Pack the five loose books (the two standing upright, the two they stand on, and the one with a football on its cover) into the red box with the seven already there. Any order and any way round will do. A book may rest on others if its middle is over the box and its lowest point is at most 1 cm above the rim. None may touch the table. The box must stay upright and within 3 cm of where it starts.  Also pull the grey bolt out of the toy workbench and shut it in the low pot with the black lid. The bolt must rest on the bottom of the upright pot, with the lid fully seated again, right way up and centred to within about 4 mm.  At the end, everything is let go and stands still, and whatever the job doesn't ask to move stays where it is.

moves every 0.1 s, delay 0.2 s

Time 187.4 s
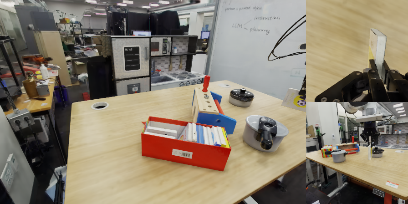C527 R668563403500600500429500429013e651457291

hold
hold
hold
R501486500
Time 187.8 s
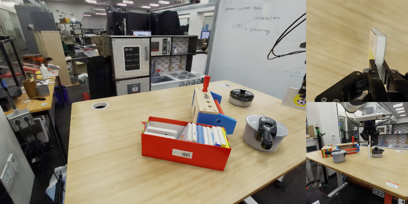C527 R668563403500600500430500429013e650457291

R501471500
R501472501
R500480501
R499492500
hold
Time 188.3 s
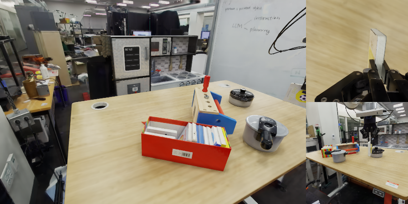C527 R668557403500600500430499429013e649457290

hold
R501502499
R501502499
R501502499
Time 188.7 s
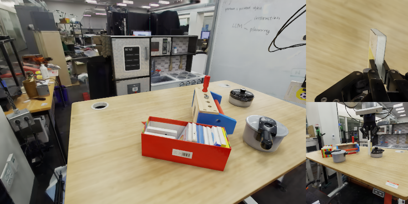C527 R667555403500600500430500429013e648457289

R501502499
R501502499
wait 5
R498499502e500500500
R491496504501498501490e502499499
R480491507501497501490e505499499
R466484512502495501490e509498498
R452477516502493502490e513497499
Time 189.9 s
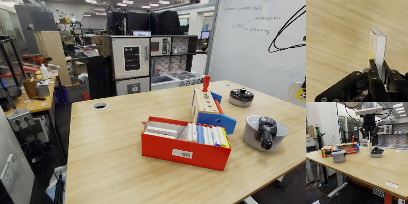C527 R667555403500600500430500428013e648457289

R439472517502492503490e519496502
R430469517501492503490e524496506
R423467515501491503490e527496511
R417466513500491503490e529497517
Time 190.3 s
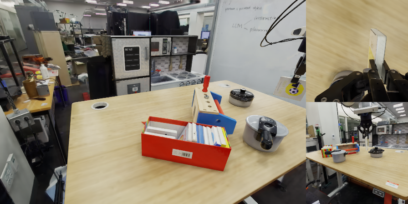C527 R653549406498600503437501423013e649457287

R412466510499490503490e529498523
R408468506499490503490e527500530
R405470502498490503490e524502535
R403473498498491502490e518505540
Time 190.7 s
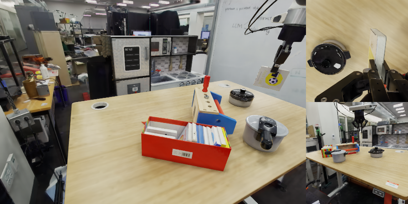C527 R627539408495600506447502415013e653456287

R402477493497492501490e511508545
R402481489497493500490e503511548
R402485485498493499490e494514548
R403491481498494498490e485516548
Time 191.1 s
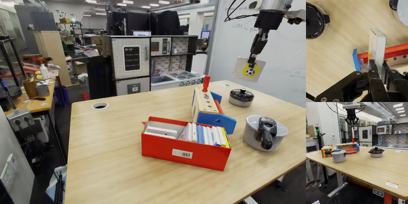C527 R596529404493600506457502410013e656456293

R404497476498495497490e476519546
R406501472499495496490e468522542
R409505468500496495490e461524537
R413508466501497494490e456525531
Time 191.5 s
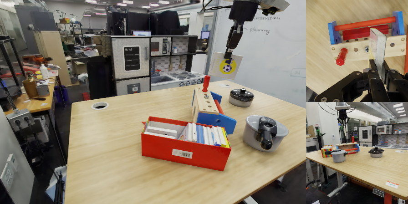C527 R566525393493600505467502406013e652459302

R418511463502498494490e453526525
R424513462503499494490e451527519
R431515462504500494490e451527513
R438515463504500494490e453527508
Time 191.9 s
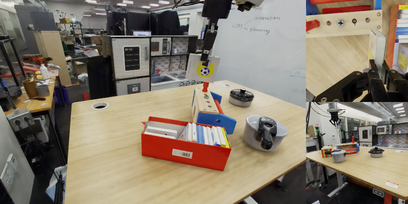C527 R540525378496600506474505404013e642464307

R446515466505501494490e455526504
R453514470505501495490e459524502
R462514477505502496490e464522500
R471513484504503496490e470519500
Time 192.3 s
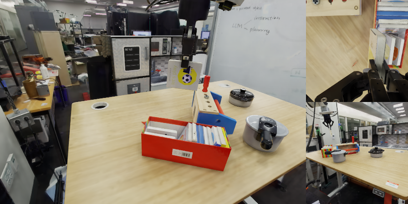C527 R522527363499600509478509403013e632468307

R481511494504503496490e477516502
R488510502503504497490e482514504
R493509507502504498490
R496509509502504498490
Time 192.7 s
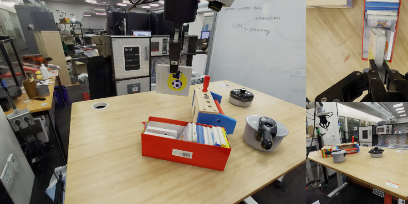C527 R514528355501599512480512403013e626471305

R497509508502504498490
R497509506502503497490
R497510506502503497490
R496509505502503498490
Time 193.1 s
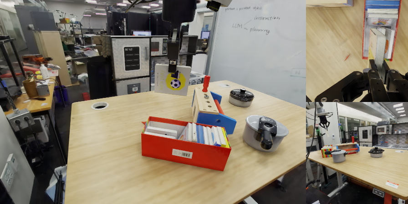C527 R514528356501599512479512403013e624472306

R496507503
R498503502
hold
R501497500
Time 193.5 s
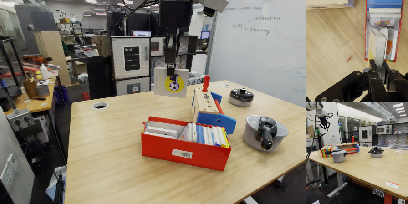C527 R513531357503599513477514404013e623474306

R502497500
R502498499
R502500499
R502500499
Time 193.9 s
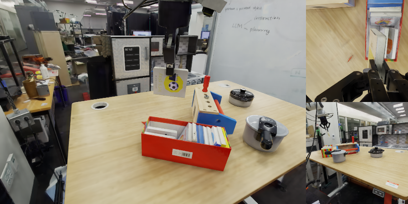C527 R512530357503599514476514404013e622474307

R502500499
R502500499
R502500499
R502500499
R506504499
R509507499500499500490
R510513499
R509518500
R504526500
R501532501
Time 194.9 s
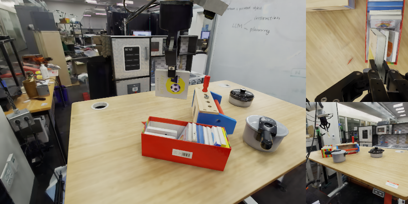C527 R514532357505599514477515404013e623474306

R499536500
R497537500
R496537500
R494536501
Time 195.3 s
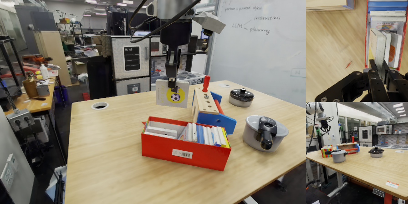C527 R515541357505599514478515404013e624473306

R493537502
R492538503
R491539503
R491539503
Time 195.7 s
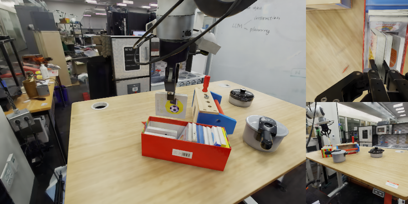C527 R514551357505599514478515404013e623473307

R490539503
R490539503
R490539503
R489537503
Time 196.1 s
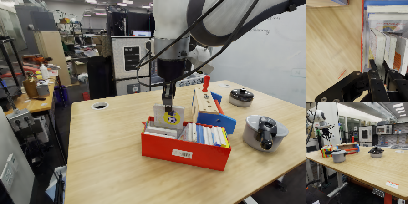C527 R513562357505599514478515404013e622476309

R490528502
R490524499
R490520497
R491517496
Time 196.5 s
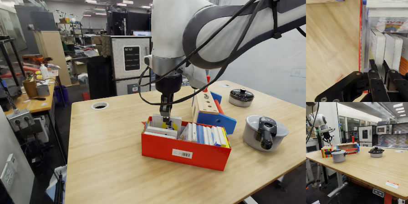C527 R512572358505599513478514404013e620478311

R491514493
R492512492
R492511491
R493509493
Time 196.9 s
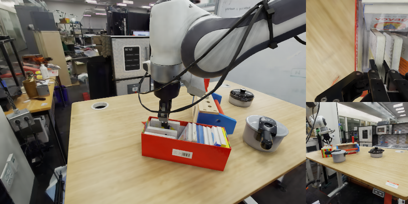C527 R511575356505599514478514404013e619479311

R493508493
R493508493
R493509492
R493508493
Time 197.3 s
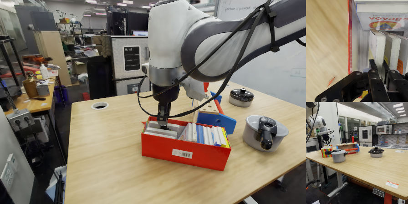C527 R510577354505599514478514404013e618480311

R494507495
R495506498
R495506499
R495506500500500502514
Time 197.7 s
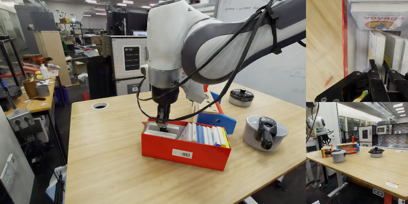C527 R510577353505599514478515404013e618480310

R496506501500500502509
R496505502500500501509
R496504499
R496503497
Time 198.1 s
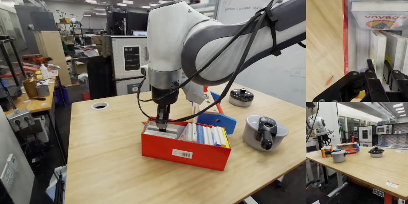C527 R510578353504599514478515404022e618480310

R496502498
R496502498
R496502498
R496502498
R496501498
R497501498
R497501498
R497501498
R497501498
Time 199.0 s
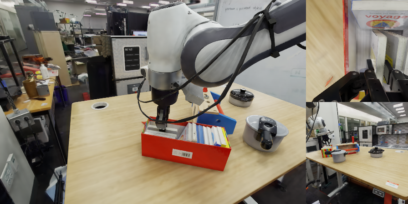C527 R509578354504599514478515404021e617480310

R498501498
R498500498
R499500497
R499500497
R500500498
hold
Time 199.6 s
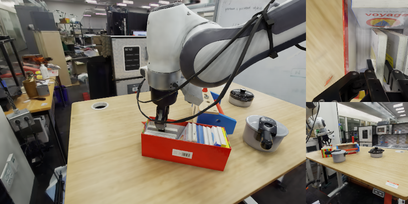C527 R509579353504599514478515404021e617480311

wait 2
R501497500
R501493501
R501487501
R502480502
R503472502
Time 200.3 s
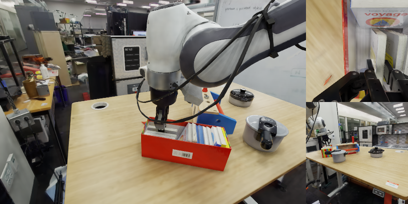C527 R508578353503599514478514404021e617480311

R506465503
R513457508499497499500
R519451513499493498500
R530451520499490498500
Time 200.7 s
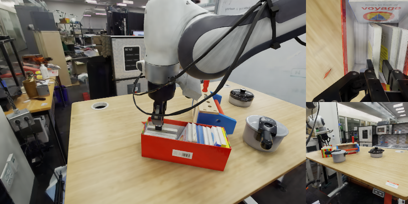C527 R506573352502599514478514403021e618480310

R538453525499488498500
R545460528499487498500
R550467529499487497500
R554474528499487497500
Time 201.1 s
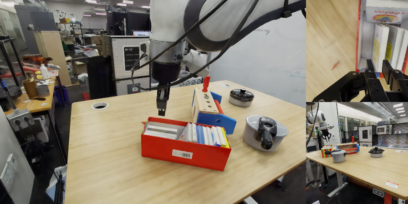C527 R509561356500599512485512402021e622476310

R556478527500486497500
R557480527500486497537
R556481527500486498537
R556483527500486498533
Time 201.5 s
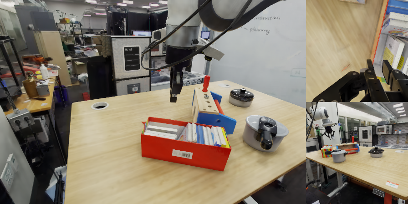C527 R519554365499599511496511401023e629472310

R555484528500486499525
R554486528500486499517
R554487528500486500508
R553488528500487500500
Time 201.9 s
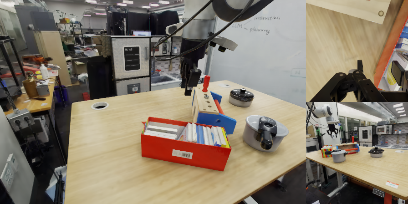C527 R531551374499600509508509401054e635468310

R554489528500487500500
R554490529501487500500
R554490529501487500500
R554491529501486499500
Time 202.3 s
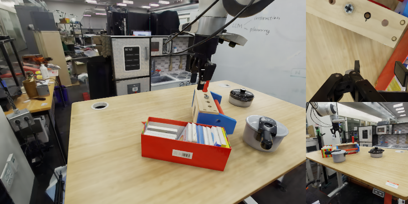C527 R542549383498600507520508402059e641465309

R553491529501486499500
R553491528500487500500
R553492528500487500500
R553492528500487500500
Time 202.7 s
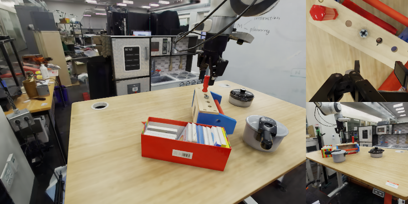C527 R554548392498600507531507405059e645464309

R553492528500487500500
R552493527500487500500
R552493526500487500500
R552494526500486499500
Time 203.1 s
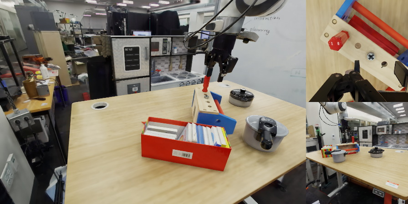C527 R565548401497600505542506409059e648463310

R552494525500486499500
R551494525500487499500
R550495525499487500500
R549495526499487500500
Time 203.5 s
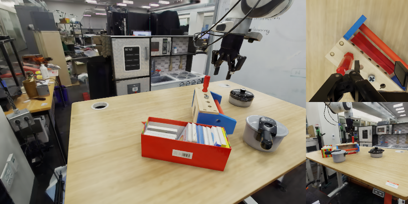C527 R577548410497600505552506415059e651463312

R549496527498486500500
R548497528498486499500
R546498529498486499500
R545499530498487500500
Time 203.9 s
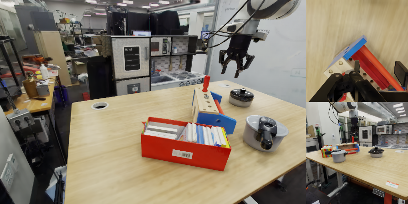C527 R590549418498600505562505422059e653464314

R545499530498487500500
R545500531498487499500
R545500531498486499500
R545501531498486499500
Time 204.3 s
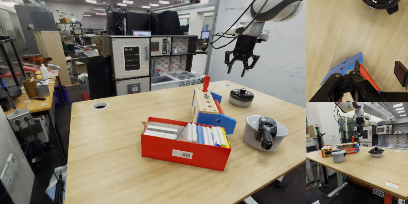C527 R601551427498600504570504429059e655465318

R546502531498486499500
R547503531498486499500
R547504531498486498500
R536501523499490498500
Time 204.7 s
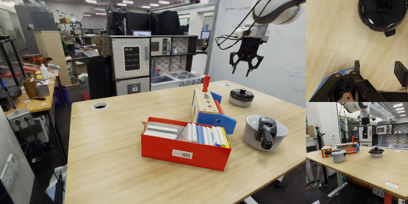C527 R612553435497600502578503438059e658468323

R533502521499490498500
R531502519499490497500
R531502518499490497500
R528500514499492497500
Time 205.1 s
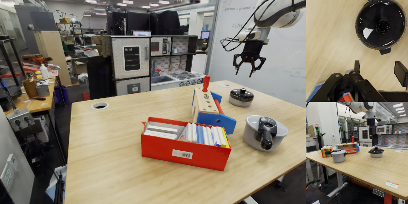C527 R620556442497600501583503445059e660472328

R525502512499493498500
R523502509500494498500
R522502508500494498500
R521502507500494497500
